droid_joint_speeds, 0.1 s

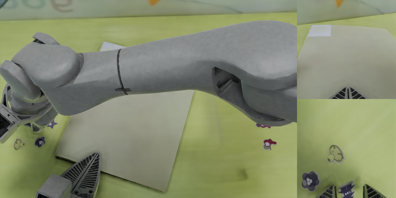R joints 9 14 -105 -70 4 -35 50, 463 295 27, 25 28 -93, 60 71 37, 34. L joints 128 12 -5 -137 -3 12 -19, 362 147 28, 83 -37 -42, -41 -91 0, 0. Camera 34 55 817, 51 -3 -86, -6 -100 0

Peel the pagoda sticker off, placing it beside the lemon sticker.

[0.10, -0.01, 0.05, -0.05, 0.01, -0.02, 0.09, 0.71, 0.00, 0.00, 0.00, 0.00, 0.00, 0.00, 0.00, 1.00]
